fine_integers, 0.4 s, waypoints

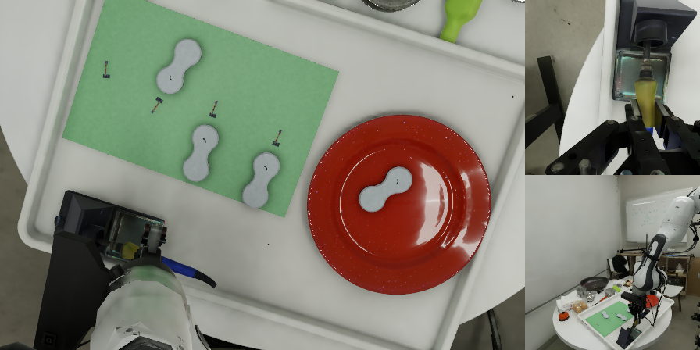R 498 132 73, 3 19 -98, 98 -21 -1, 18. Camera 725 -34 855, -15 2 -99, 2 -100 -3
49835,13154,7340,-23386,-18879,-2078,1793

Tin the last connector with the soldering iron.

49877,13609,7238,-23218,-18984,-2162,0
